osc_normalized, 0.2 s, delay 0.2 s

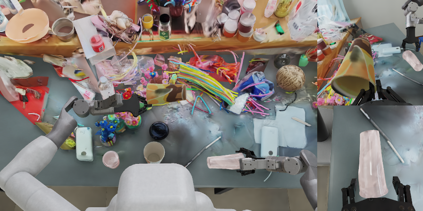R 251 -323 89, 20 58 -79, 96 4 27, 72. L 437 42 255, 12 -99 -10, -98 -10 -15, 5. Camera 21 5 1315, 36 0 -93, 1 -100 0

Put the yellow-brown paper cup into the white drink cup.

[0.004, 0.003, 0.003, 0.000, -0.002, -0.008, -1.00, 0.000, 0.000, 0.000, 0.000, 0.000, 0.000, 0.95]
